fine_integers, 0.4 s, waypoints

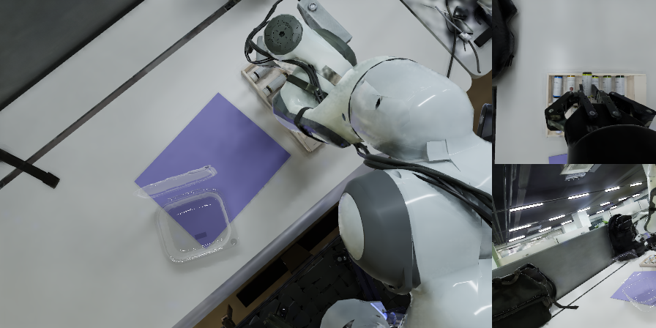R 540 -367 57, -2 -36 -93, -100 1 1, 21. Camera 361 1 1001, 9 -8 -99, -66 -75 0
54019,-36680,5707,20083,-20199,3586,2144

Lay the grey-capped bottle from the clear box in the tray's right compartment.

54549,-35472,3594,19828,-19935,4266,26
